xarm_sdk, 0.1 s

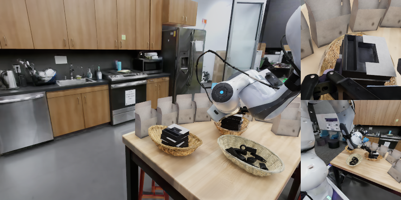R 551 -212 113, 36 -79 -50, -86 -48 15, 88. Camera 77 516 423, 84 -45 -31, -47 -88 1
arm.set_servo_cartesian([550.5, -211.9, 113.3, 163.6, -58.9, -46.5])
arm.set_gripper_position(849)

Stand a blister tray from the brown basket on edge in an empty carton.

arm.set_servo_cartesian([552.5, -212.0, 105.6, 169.1, -59.7, -51.7])
